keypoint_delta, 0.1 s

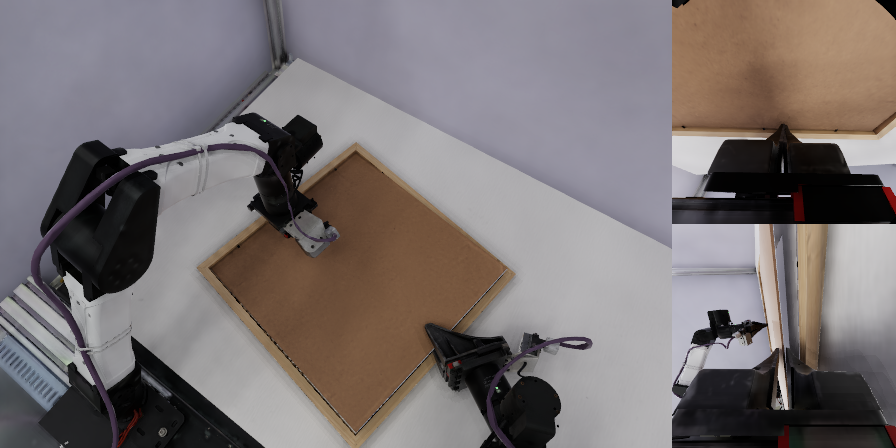R 167 721 165, -27 30 91, 13 95 -28, 12. L -110 732 383, 8 99 -9, -70 0 -72, 0. Camera 756, 0 89 45, 100 0 0

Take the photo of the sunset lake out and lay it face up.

R484481502542480511540473518 L492526497490496486489499486
